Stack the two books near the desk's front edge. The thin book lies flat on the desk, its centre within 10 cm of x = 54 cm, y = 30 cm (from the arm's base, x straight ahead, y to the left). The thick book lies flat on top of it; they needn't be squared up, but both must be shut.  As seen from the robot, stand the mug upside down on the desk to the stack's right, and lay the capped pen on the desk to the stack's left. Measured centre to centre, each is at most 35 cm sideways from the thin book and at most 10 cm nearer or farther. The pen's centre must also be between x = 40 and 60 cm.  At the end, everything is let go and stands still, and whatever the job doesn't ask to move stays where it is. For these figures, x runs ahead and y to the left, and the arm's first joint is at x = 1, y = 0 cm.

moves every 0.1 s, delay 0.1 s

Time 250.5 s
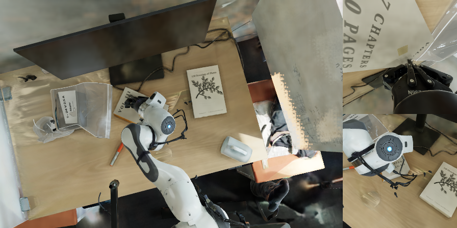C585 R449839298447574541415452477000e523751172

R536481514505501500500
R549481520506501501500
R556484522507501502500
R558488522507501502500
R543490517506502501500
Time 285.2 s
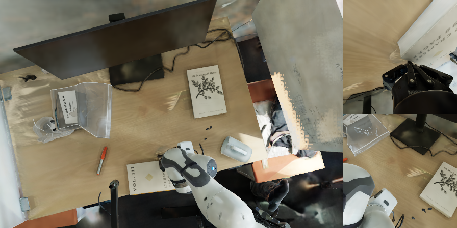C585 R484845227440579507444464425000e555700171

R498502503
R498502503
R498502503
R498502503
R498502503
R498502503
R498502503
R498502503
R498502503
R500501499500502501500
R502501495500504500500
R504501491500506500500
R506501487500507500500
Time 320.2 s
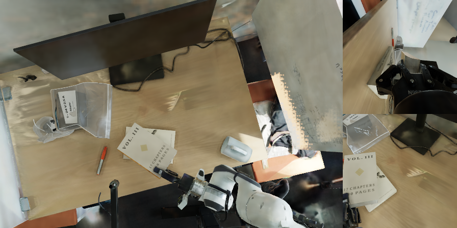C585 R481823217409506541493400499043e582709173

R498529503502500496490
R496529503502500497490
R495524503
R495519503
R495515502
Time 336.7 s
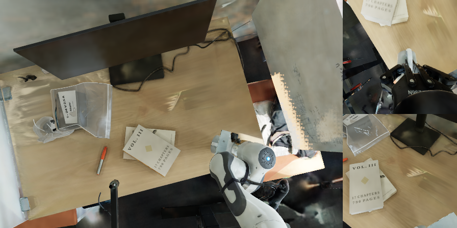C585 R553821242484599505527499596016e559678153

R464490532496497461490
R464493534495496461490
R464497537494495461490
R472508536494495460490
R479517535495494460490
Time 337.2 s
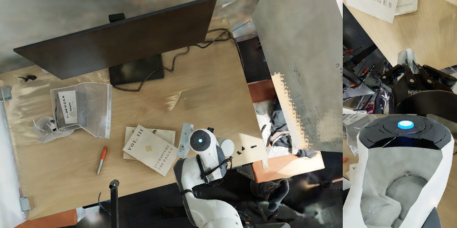C585 R539820245528596492521502598016e536686155

R489527533496494462490
R496533530497493464490
R499532528499494473490
R499527527502495481490
R498520525504496489490
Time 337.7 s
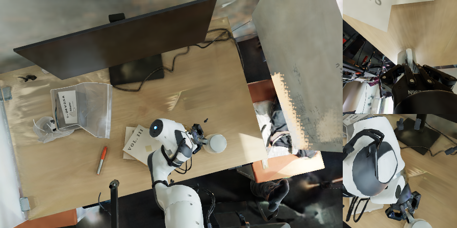C585 R537833247559579485518505598016e520706162

R497514523504496492490
R496503520504496494490
R494500517504496496490
R493499515504496497490
R493499513504496497490
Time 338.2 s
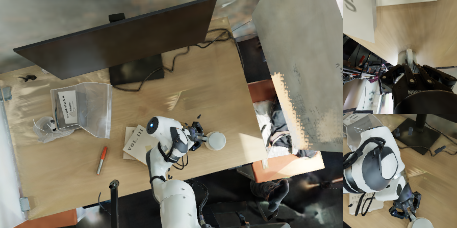C585 R538837250563577486518504598016e518714165

R494499513504496497490
R494499513504496497490
R494499511504497497490
R495499509503497498490
R496499506502498499490
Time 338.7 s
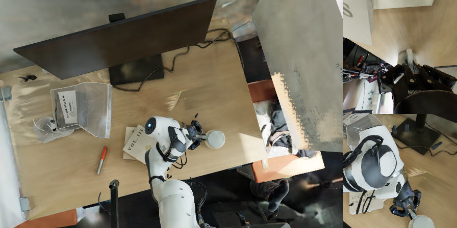C585 R536837252565575489515501599016e517715165

R499499503
R501499502
R502499500
R502499500
hold
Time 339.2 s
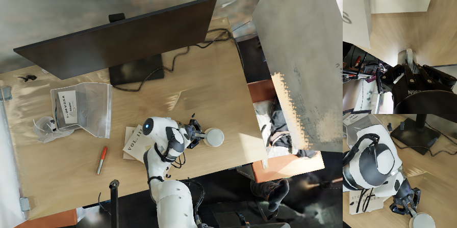C585 R536837253565575491514500599016e516716164

R501499498
R500499498
R500500498
R500500498
R500500498
R500500498
R500500498
R500500498
R500500498
R500500498
R500500498
R500500498500501501523
R500500498500501501523
R500500498500500501523
R499500498500500501514
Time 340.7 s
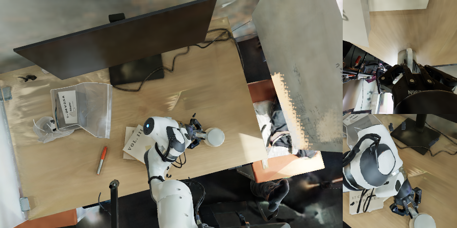C585 R537837253565575490515500599035e516716165

R498501498500500501505
R497502499
R497503499
R497503500
R498502500
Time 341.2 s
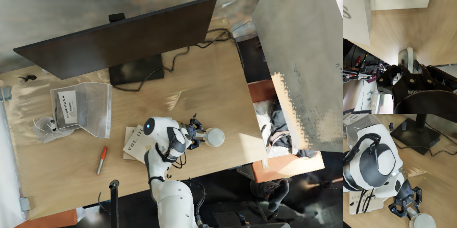C585 R536837253565576490515500599040e517715164

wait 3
R491490502
R482479503
R471463504500500499540
R464450504499501499540
R465440502499501498540
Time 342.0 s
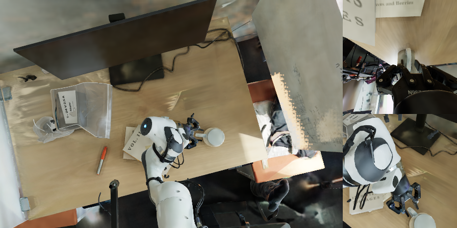C585 R531830254564576492514499599053e516712163

R470436501498501499534
R480444500498501499525
R487452500497500499515
R495470499497500499505
R499484498497500498500
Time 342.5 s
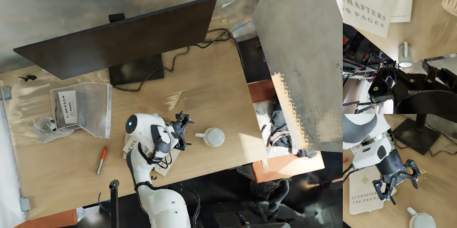C585 R522811256563577492515498599088e516706159

R500494498497500498500
R501498497497500497500
R501499498497500497500
R500499498498500498500
hold
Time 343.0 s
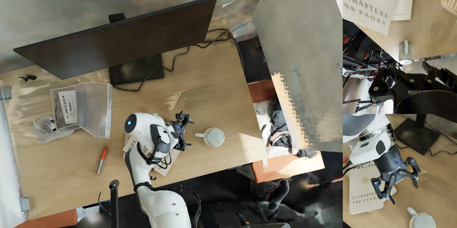C585 R522809255564576491515500599088e516705159

R499500502
R499500503
R500501503
R500501502
hold
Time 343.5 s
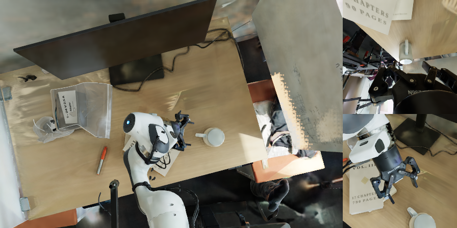C585 R522809255565576490515500599088e515706159

hold
hold
hold
hold
hold
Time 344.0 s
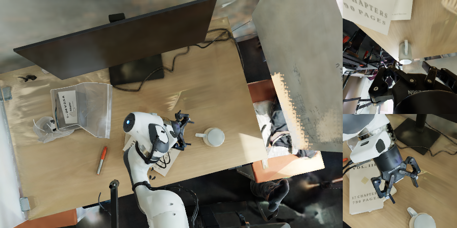C585 R522809255565576491515500599088e515706159

hold
hold
hold
hold
hold
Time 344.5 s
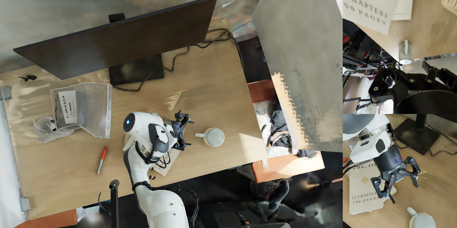C585 R522809255565576491515500599088e515706159

hold
hold
hold
hold
hold
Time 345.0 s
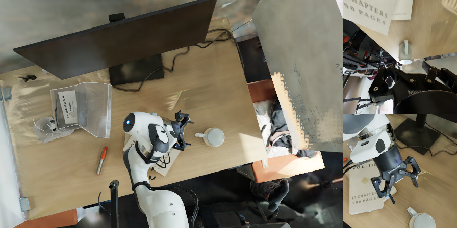C585 R522809255565576491515500599088e515706159

done
